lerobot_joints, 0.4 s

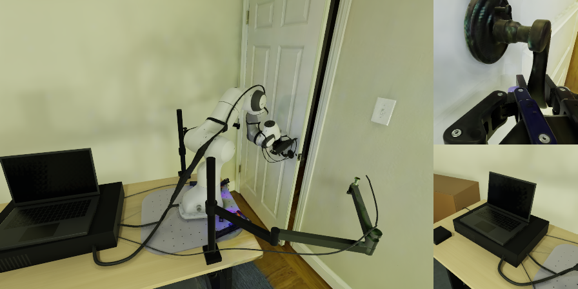R joints 35 48 -1 -106 17 189 -80, 386 -647 6, 27 -51 -82, -5 84 -54, 20. Camera -830 206 740, 87 -26 -43, -28 -96 0
{"j1.pos": 35.1, "j2.pos": 47.6, "j3.pos": -1.2, "j4.pos": -106.1, "j5.pos": 17.3, "j6.pos": 189.4, "j7.pos": -80.2, "grip.pos": 24}

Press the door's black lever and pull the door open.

{"j1.pos": 43.7, "j2.pos": 36.5, "j3.pos": -1.5, "j4.pos": -123.6, "j5.pos": 27.3, "j6.pos": 194.5, "j7.pos": -70.1, "grip.pos": 1}
